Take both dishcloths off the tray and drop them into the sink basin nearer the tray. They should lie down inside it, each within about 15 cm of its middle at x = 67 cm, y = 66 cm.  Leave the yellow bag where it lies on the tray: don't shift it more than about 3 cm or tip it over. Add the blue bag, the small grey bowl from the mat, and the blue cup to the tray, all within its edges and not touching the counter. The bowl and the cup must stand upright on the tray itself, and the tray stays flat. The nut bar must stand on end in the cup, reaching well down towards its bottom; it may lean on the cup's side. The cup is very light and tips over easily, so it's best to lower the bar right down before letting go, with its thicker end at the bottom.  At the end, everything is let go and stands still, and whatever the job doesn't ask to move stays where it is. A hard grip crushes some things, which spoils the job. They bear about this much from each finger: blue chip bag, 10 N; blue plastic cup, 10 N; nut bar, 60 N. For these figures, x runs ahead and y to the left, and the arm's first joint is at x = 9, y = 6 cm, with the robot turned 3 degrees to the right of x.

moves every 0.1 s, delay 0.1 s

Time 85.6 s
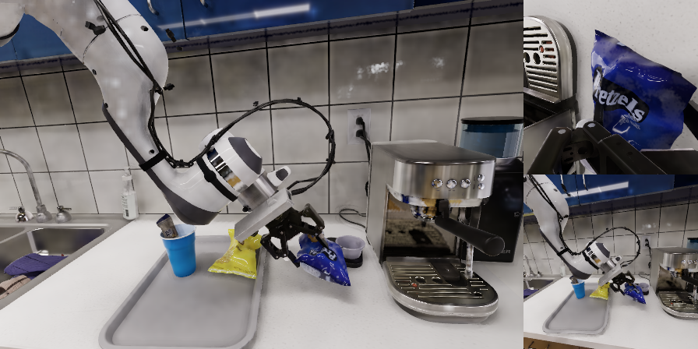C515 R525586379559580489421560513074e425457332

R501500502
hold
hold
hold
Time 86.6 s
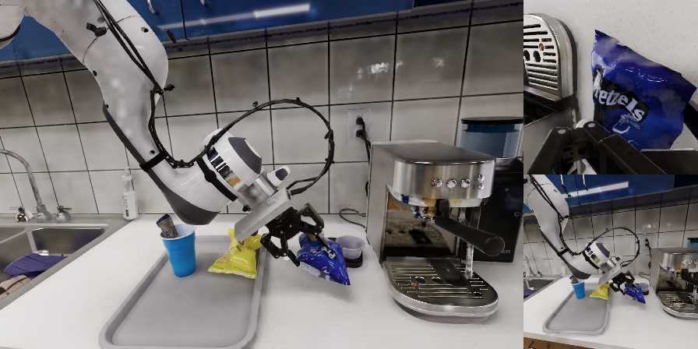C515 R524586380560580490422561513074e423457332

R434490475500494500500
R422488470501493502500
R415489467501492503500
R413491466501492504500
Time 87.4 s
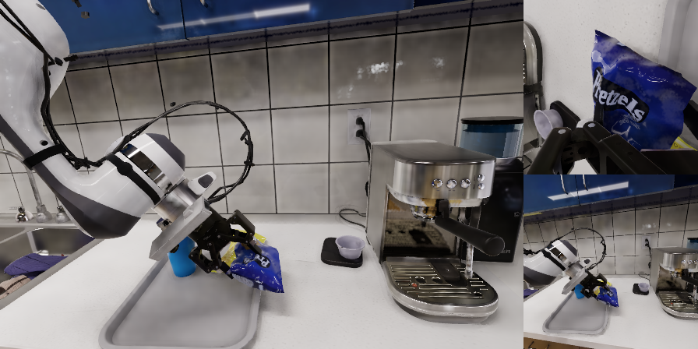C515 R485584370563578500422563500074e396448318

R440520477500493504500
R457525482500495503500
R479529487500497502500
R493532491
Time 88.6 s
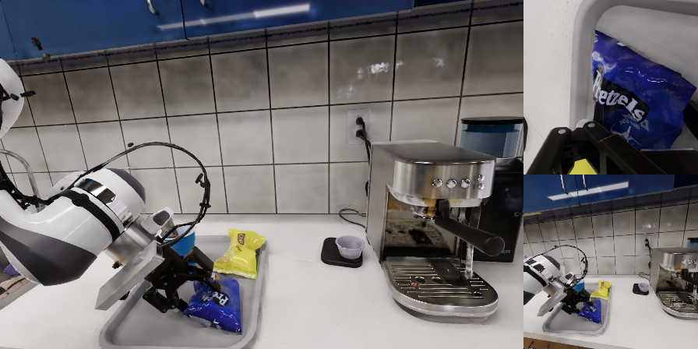C515 R465598363561579505421561492076e380458320

R500501500501501501509
hold
hold
hold
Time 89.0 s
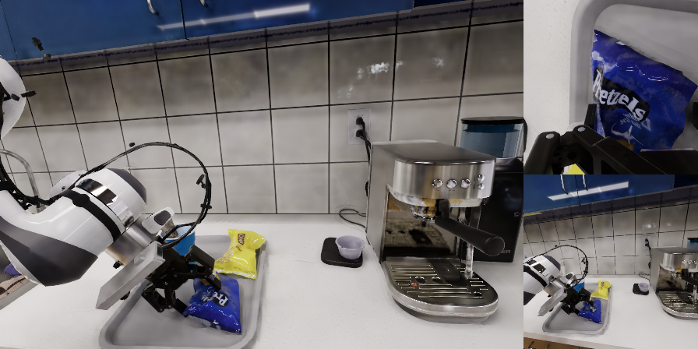C515 R466599364560580505420560494087e380458320

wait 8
R496494499
R493489499
R485476498
R477463497
R477453498498501501460
R478450498496501503460
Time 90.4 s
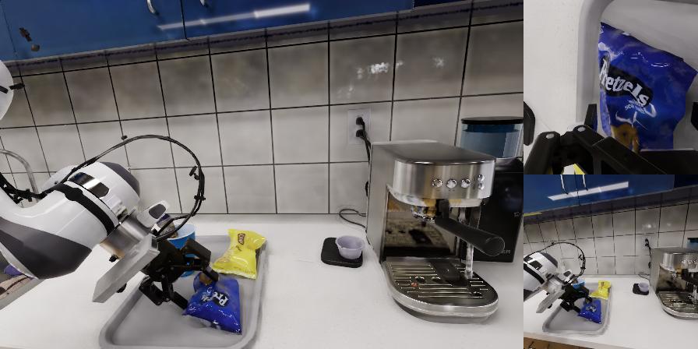C515 R464593366563578507422563494085e380454315

R496452505493502506460
R513456511490503508460
R536465521490503509469
R552469532492502509478
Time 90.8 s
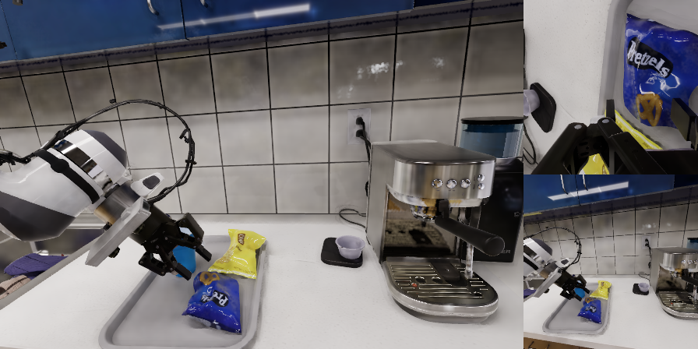C515 R464580369563577502423563493051e390442305

R567479538495501508487
R575486540497499506500
R578494541498497504500
R579501542500495502500
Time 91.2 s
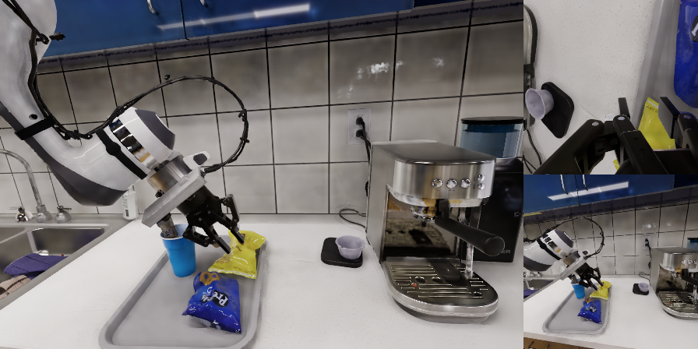C515 R484574379557582498418556493034e406440311

R581507542500494500500
R582512541500494499500
R583515542500494499500
R584516543501494500500
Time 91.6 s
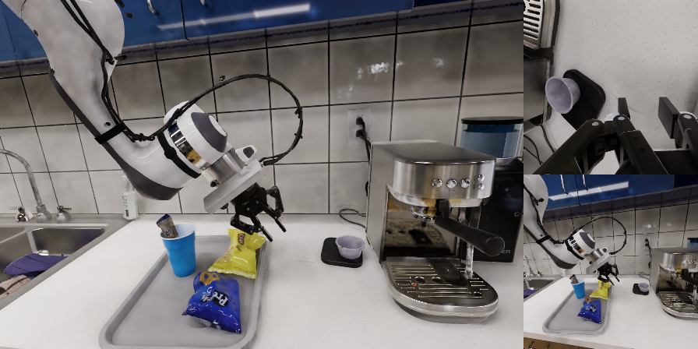C515 R508575389554584501416554492034e418447321

R577514541501494500500
R570512538501494500500
R552508531501495499500
R536506526500495499500
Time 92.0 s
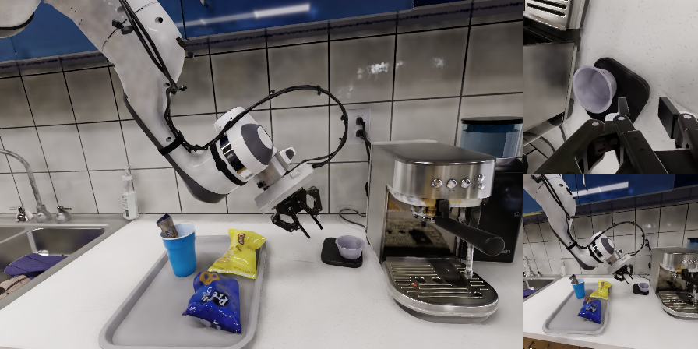C515 R531579398553585505416553490034e433456330

R519503519500496499500
R508501515499497500500
R503499510499497500500
R502497507
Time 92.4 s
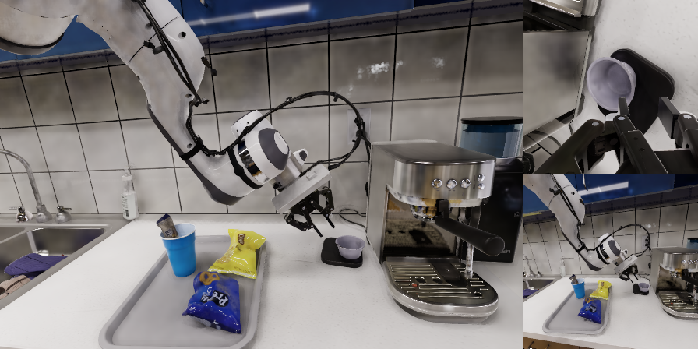C515 R537581403553584507416554489034e439460332

R502497504
R502497503
R502498502
R501498501
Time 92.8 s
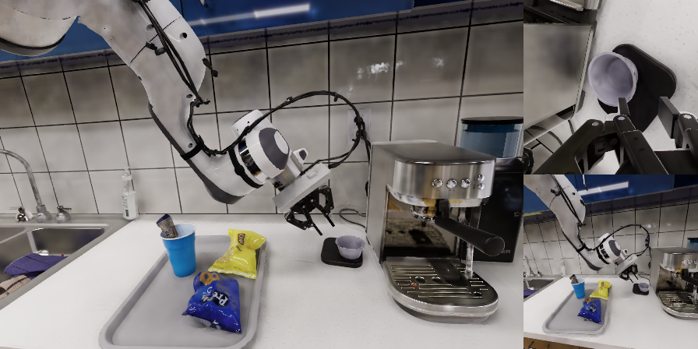C515 R537581403553584507417554488034e439461332

hold
hold
hold
hold
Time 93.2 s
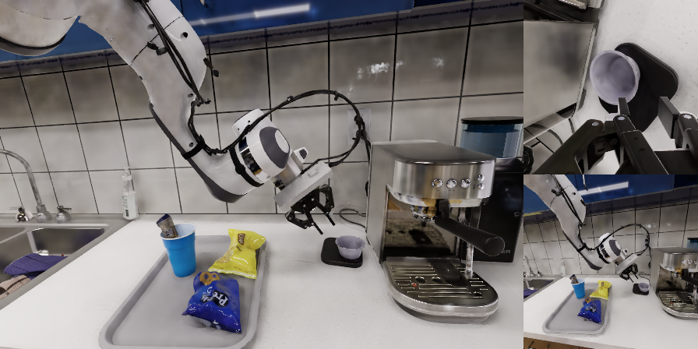C515 R538580404553584507417554487034e439461332

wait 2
R502504499
R505507498500500501500
R511516496500500503500
R516523496501499504500
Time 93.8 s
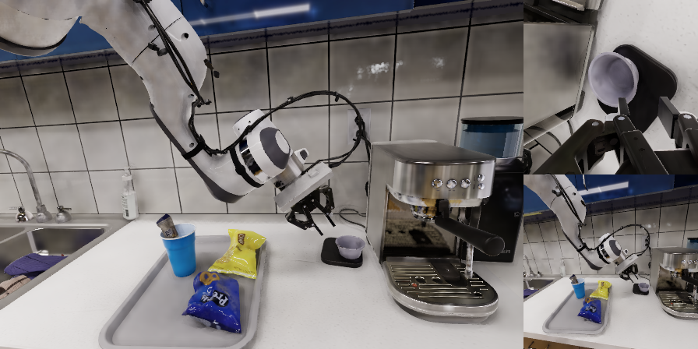C515 R538582403553585507416553487034e440461332

R519527497501499503500
R520528500
R517526505
R514523508
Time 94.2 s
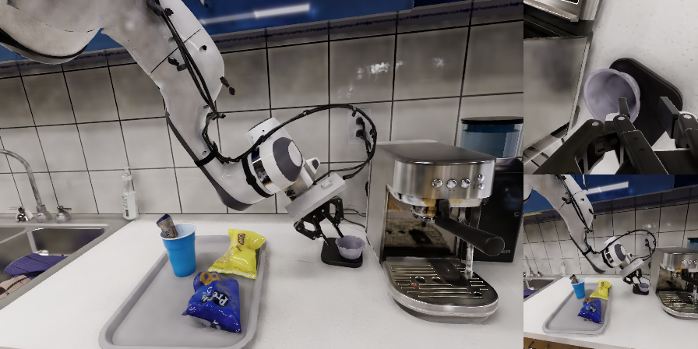C515 R543588400549587505414549487034e446465332

R511519509
R509515509
R507509507
R505505506
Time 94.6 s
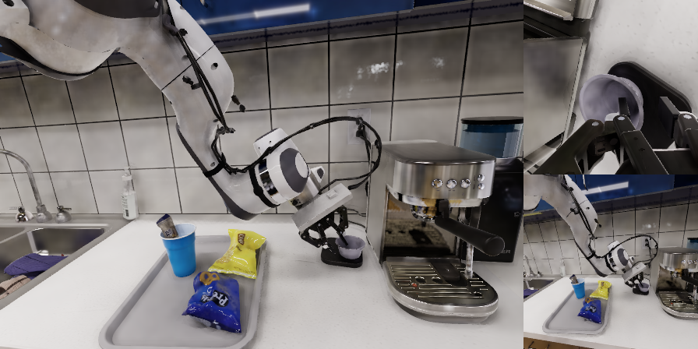C515 R545594401549587505414549487034e449469334

R503502505
R502501505
R502501504502499499466
R502501503502499500466
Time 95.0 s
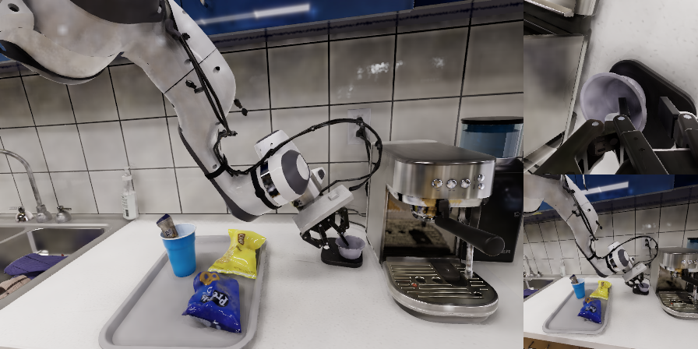C515 R546594402549587506414550487032e449471335

R501501501501499500470
R501501501500500500479
R500500500500500500488
R499500501500500500494
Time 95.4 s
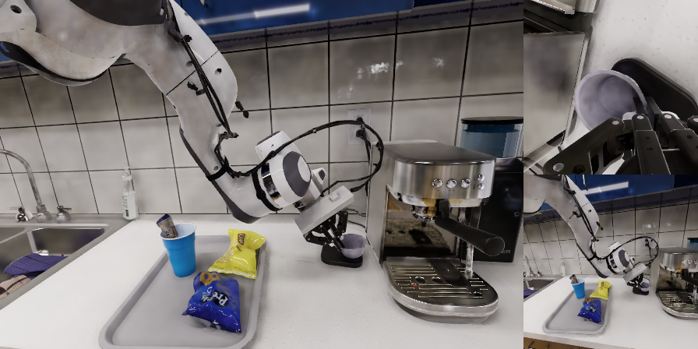C515 R547595403549587508414550487006e450471335

R499499500500500500494
R499499500500500500494
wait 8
R498493500
R496486499
R490471498
R484458496
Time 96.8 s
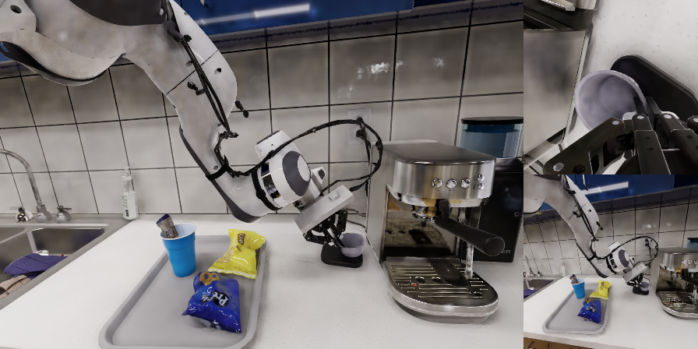C515 R546594404550586508415550487006e449470334

R466451490498500502494
R449450483497501503494
R428452478496500505494
R414455474496500506494
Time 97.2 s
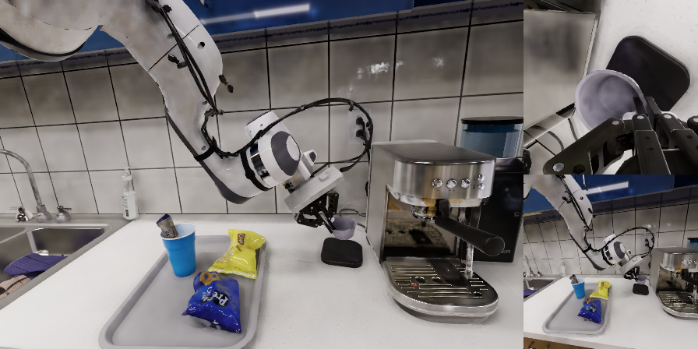C515 R539582406549586510415550486006e444462331

R406457470496501507494
R404458468496502507494
R404462464497502507494
R405465462497503507494
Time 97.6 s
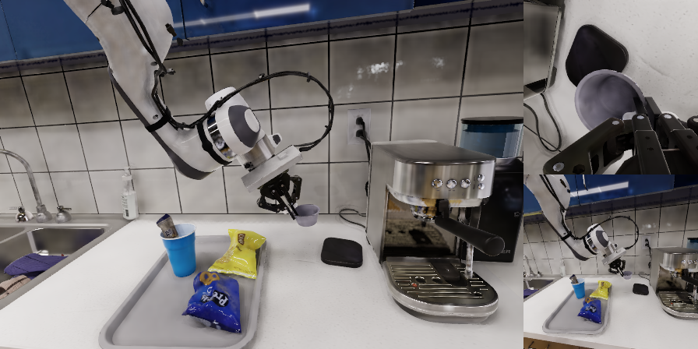C515 R514570405544589509412545483006e432448321

R405473457498503506494
R406480455498503505494
R408490450499503504494
R411498447499503503494
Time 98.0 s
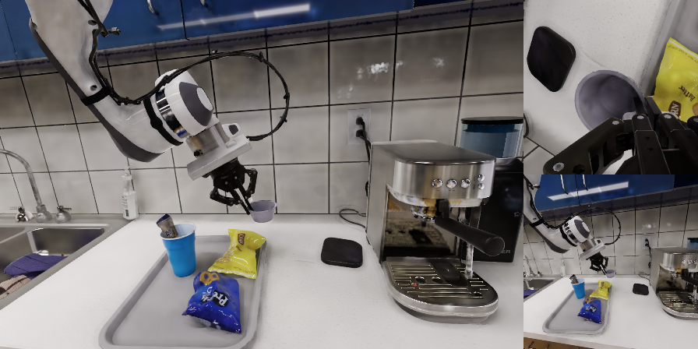C515 R486563398539592507410540482006e425437306

R415508444500504502494
R418514443500504501494
R422520442501505500494
R425523442501505499494
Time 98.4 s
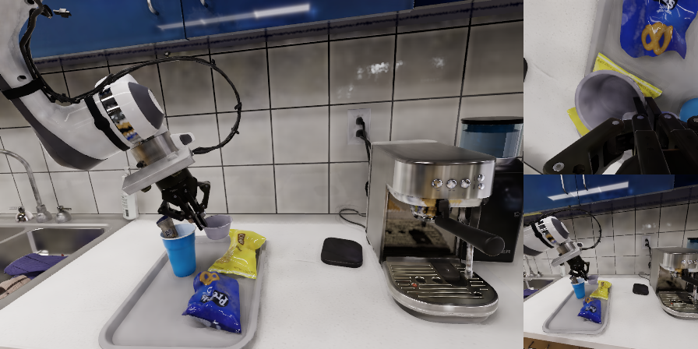C515 R459567386537593506409537483006e423432295

R433526446501505499494
R439528451502504499494
R456530463502504499494
R469533473502503499494
